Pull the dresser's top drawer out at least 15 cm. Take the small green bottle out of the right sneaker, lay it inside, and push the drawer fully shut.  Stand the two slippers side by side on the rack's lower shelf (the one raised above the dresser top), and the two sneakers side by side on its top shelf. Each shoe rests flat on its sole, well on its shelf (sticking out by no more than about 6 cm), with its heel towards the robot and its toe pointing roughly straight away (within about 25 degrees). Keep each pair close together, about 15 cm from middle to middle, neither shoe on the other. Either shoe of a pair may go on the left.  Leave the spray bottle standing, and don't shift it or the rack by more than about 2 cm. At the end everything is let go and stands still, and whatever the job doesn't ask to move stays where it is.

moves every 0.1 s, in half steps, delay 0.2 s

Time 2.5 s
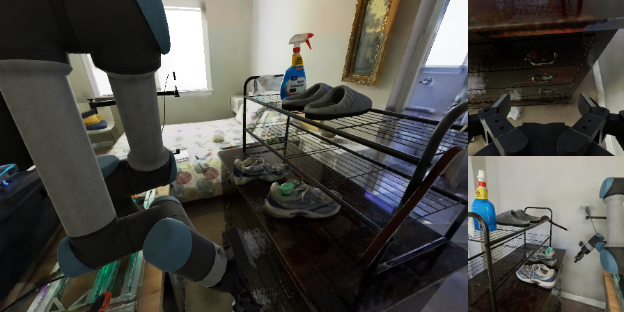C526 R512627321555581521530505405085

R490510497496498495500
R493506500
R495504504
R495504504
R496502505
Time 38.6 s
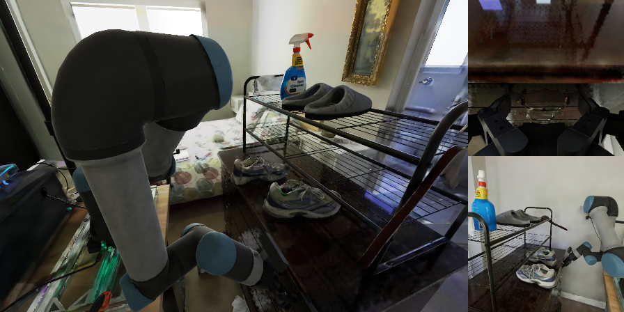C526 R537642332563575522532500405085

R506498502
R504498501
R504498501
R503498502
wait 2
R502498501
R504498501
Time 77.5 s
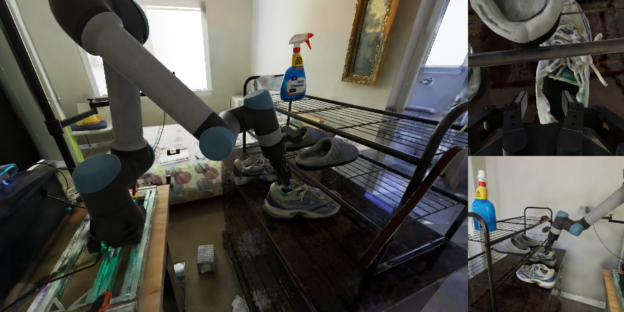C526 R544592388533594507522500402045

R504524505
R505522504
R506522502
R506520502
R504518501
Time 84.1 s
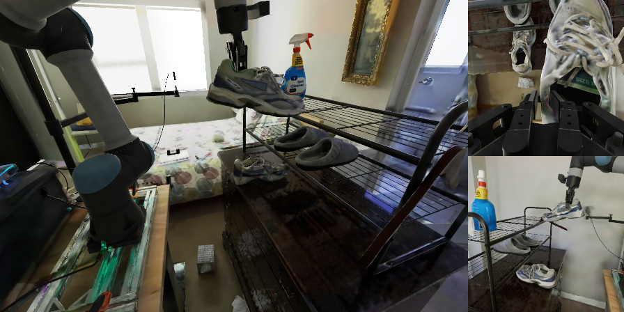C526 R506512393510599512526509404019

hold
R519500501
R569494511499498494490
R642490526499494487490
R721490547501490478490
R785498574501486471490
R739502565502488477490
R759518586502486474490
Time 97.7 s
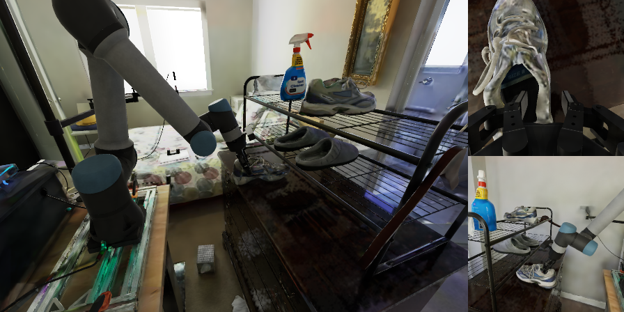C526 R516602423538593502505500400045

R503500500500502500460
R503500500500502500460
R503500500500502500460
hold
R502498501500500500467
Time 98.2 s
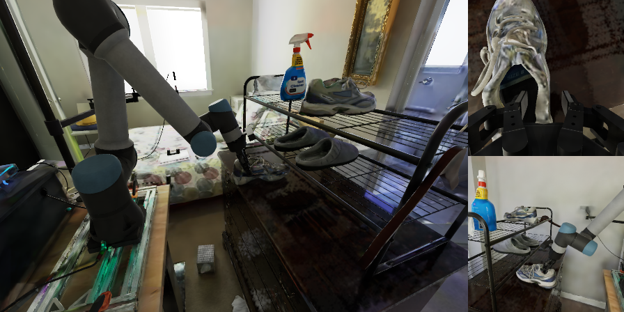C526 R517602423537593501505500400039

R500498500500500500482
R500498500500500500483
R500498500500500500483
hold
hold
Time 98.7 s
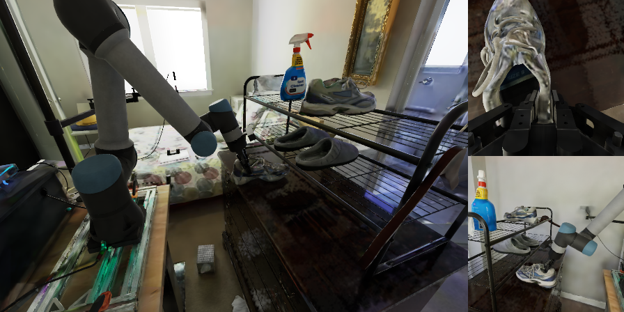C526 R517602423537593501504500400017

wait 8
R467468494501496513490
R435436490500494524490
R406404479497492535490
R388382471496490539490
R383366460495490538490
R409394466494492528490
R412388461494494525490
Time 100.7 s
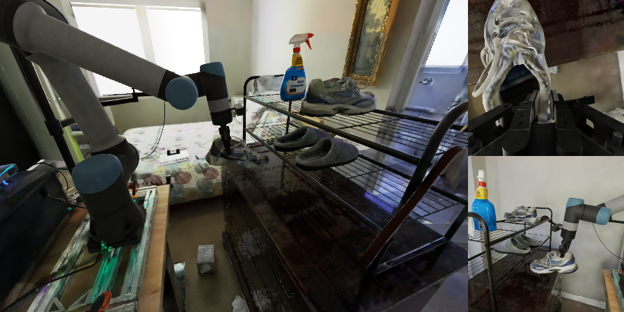C526 R495574415513599499511497401017

R476362465495496504490
R486356468494496501490
R501342471494496498490
R512326474495496494490
R526320482494496491490
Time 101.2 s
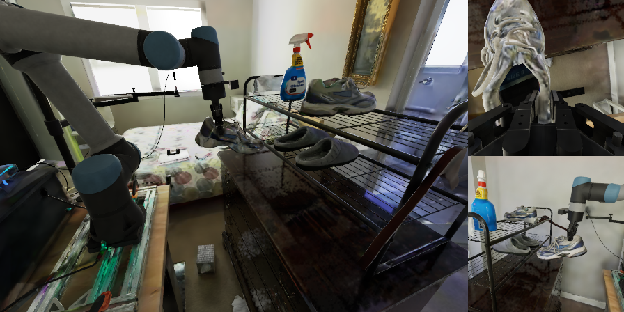C526 R489552409510599496514494401017

R524360488496496492490
R532360494496496492490
R542360501497496490490
R554348504497496490490
R545380506499498492490
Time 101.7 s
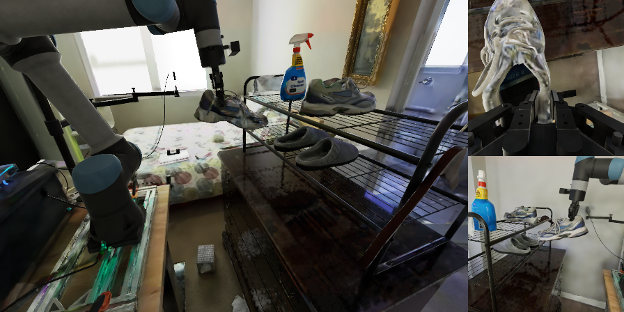C526 R492528406514599494515491402017

R534416505
R521454505
R512478504
R505492504
R503498502
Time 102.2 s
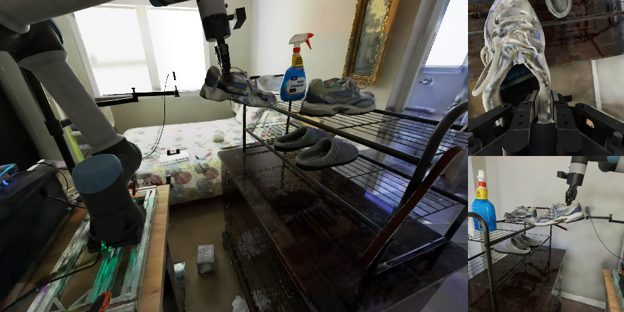C526 R498512407518598493516490402017

hold
R499504502
R497506500
R498504499
R498504499
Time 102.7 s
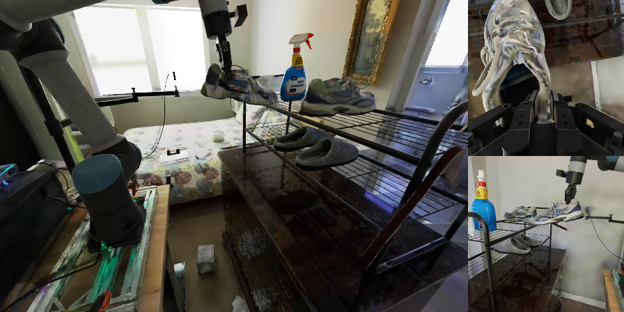C526 R499511407518598493516490402017

hold
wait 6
R521498505501500498490
R572496520503498492490
R647496540505494486490
R725500565509492477490
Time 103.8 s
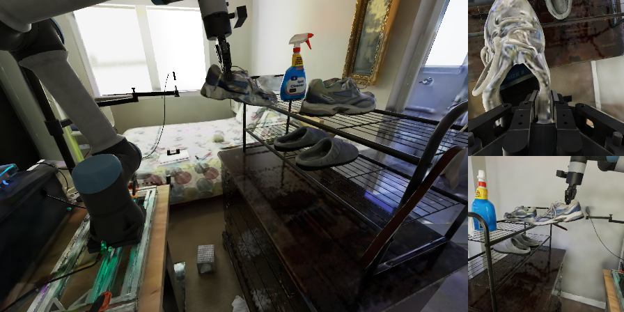C526 R499511407518598493516490402017

R700500559507492480490
R742512575510492475490
R769526586510490473490
R718526571509492477490
R729538580510490475490
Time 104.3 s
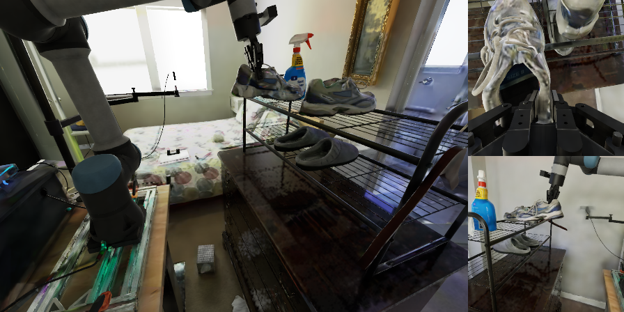C526 R526511414528596497518492402017

R711544577509492477490
R677542566507492480490
R628532551505494486490
R579522535504496491490
R544512522502498497485
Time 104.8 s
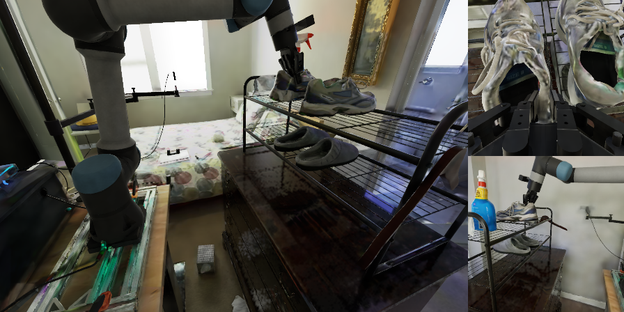C526 R559516425539592503521494402016

R522506514501498498485
R510504510501498498485
R506502509
R503502507
R501502506
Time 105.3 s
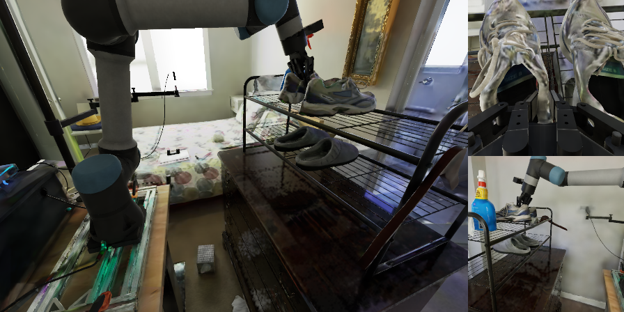C526 R567518428542591504522495403015

hold
hold
hold
hold
hold
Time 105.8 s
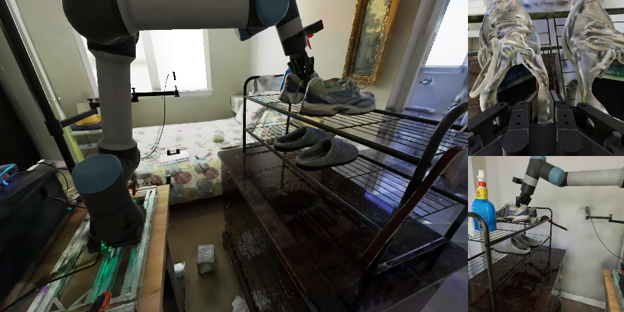C526 R567519429542590505523495403015

R500510497
R500530497
R500540497
R500534497
R500526497
R500514497
R500508497
hold
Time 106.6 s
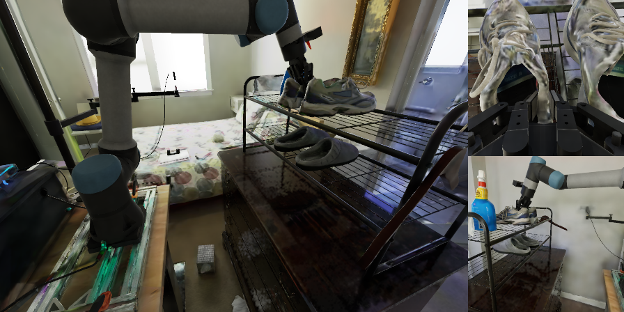C526 R567523429542591505523495403015

hold
hold
R500498497500500500530
R500496497500500500530
R500496497500500500530
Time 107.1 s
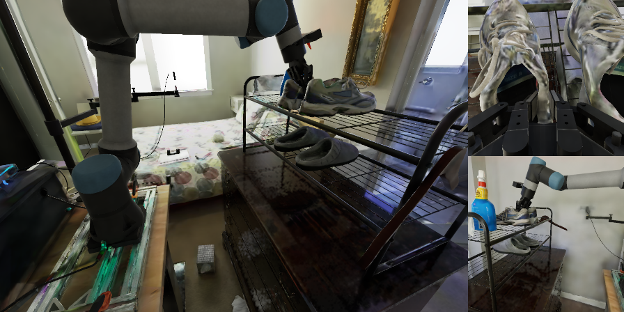C526 R567524429542591505523495403015

R498496499500500500530
R498498499500500500524
R500498500500500500509
hold
hold
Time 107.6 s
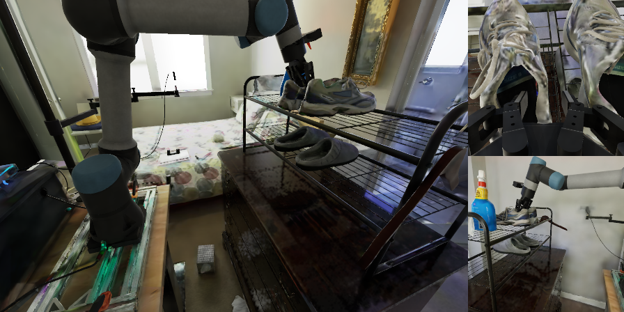C526 R567524428542590505523495403045

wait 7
R480466498
R462430495
R437398489
R417378484
R401370480
R392370476
R382374471
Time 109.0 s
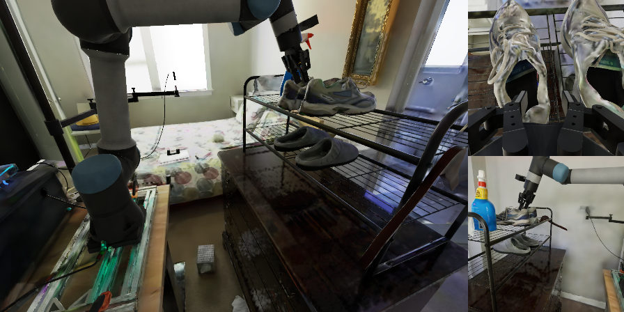C526 R561514427542591505523495403045

R377378468
R404408475
R434436482
R461464489
R480480493
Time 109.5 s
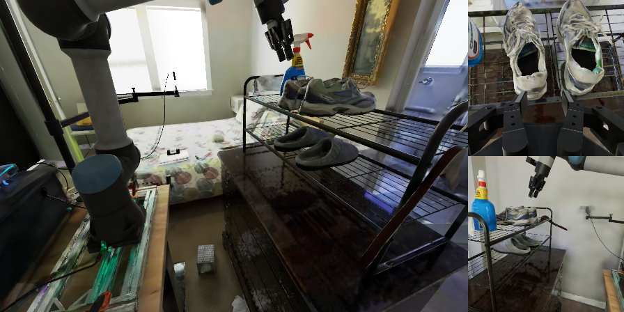C526 R545496423542591505523495403045

R491490496
R495494496
R497496498
hold
hold
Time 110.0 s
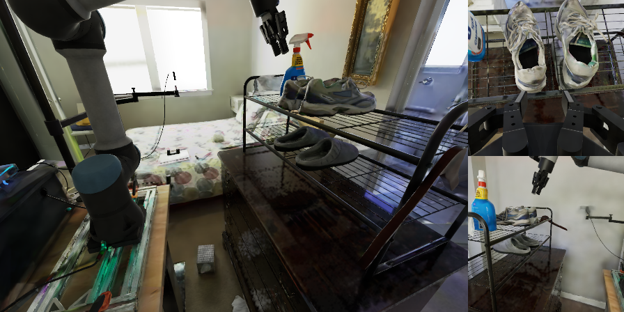C526 R541493422542591505523495403045

hold
hold
hold
hold
hold
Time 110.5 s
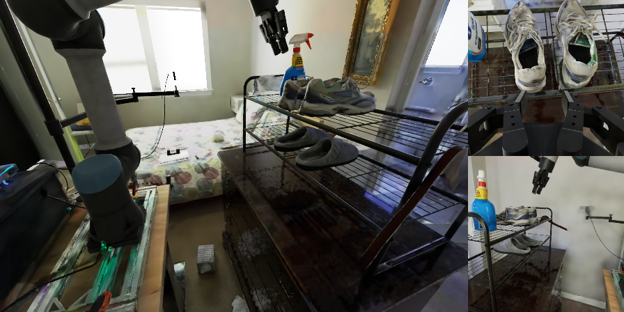C526 R541492422542590505523495403045

hold
hold
hold
hold
hold
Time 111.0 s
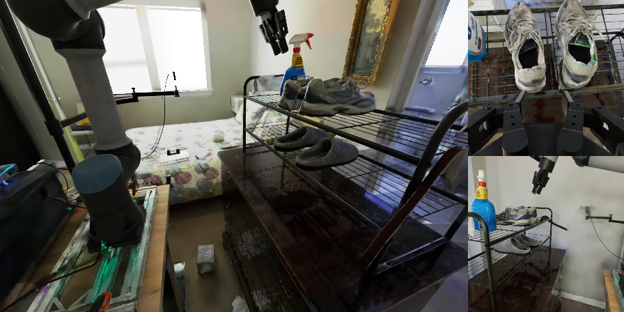C526 R541492422542590505523495403045

hold
hold
hold
hold
hold
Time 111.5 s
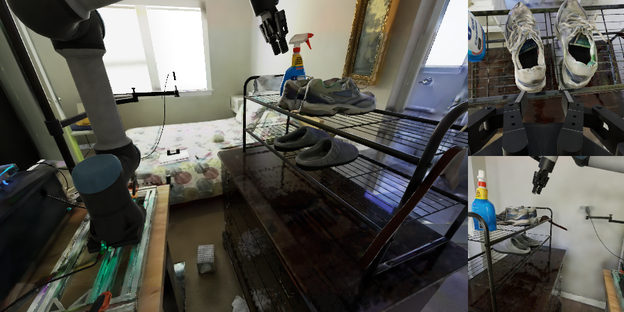C526 R541492422542590505523495403045

done
